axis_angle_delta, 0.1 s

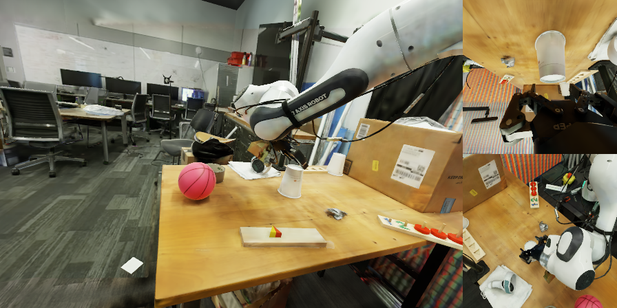R 647 80 124, 0 -77 -64, 100 0 -1, 81. Camera 91 535 330, 91 -30 -29, -28 -95 13

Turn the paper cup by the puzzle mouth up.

position: -0.1 0.0 -2.2; gripper: 8.1
